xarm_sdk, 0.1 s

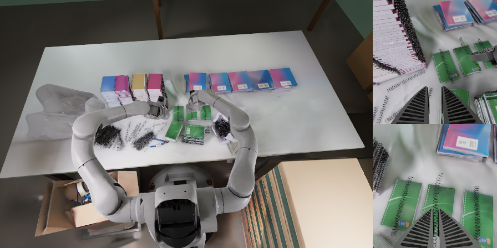R 690 -123 66, 37 7 -93, 13 -99 -2, 8. L 616 54 152, 44 -14 -89, -32 -95 0, 27. Camera -99 -31 1310, 48 -3 -88, -9 -100 -1
right.set_servo_cartesian([689.6, -123.3, 66.1, -178.7, -22.2, 7.0])
right.set_gripper_position(58)
left.set_servo_cartesian([616.4, 53.6, 152.0, -179.9, -27.6, -18.4])
left.set_gripper_position(193)

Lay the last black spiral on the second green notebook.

right.set_servo_cartesian([686.9, -126.8, 48.9, -179.6, -21.8, 5.2])
right.set_gripper_position(13)
left.set_servo_cartesian([616.5, 53.6, 152.1, -179.9, -27.6, -18.4])
left.set_gripper_position(207)
